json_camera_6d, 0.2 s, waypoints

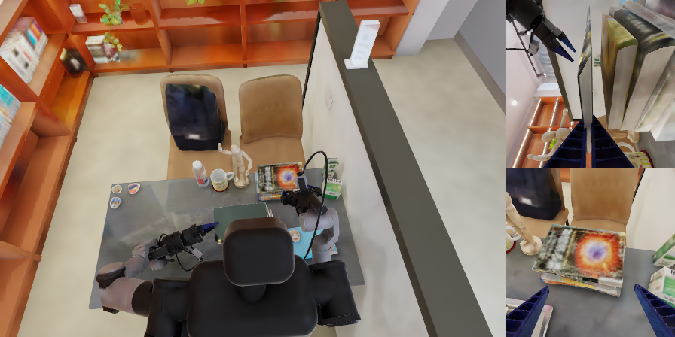R 185 87 1232, -17 -37 91, 97 -23 9, 103. L -155 241 1231, 92 -34 18, 1 50 87, 8. Camera 1336, -2 -50 -86
{"right": {"position": [0.185, 0.087, 1.232], "rotation": [-0.175, -0.901, -0.398, 0.970, -0.226, 0.085], "gripper": 0.103}, "left": {"position": [-0.155, 0.241, 1.231], "rotation": [0.390, 0.796, -0.463, 0.013, 0.498, 0.867], "gripper": 0.008}}

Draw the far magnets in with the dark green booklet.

{"right": {"position": [0.185, 0.087, 1.232], "rotation": [-0.175, -0.901, -0.398, 0.970, -0.226, 0.085], "gripper": 0.103}, "left": {"position": [-0.195, 0.245, 1.223], "rotation": [0.486, 0.734, -0.475, 0.002, 0.543, 0.840], "gripper": 0.000}}
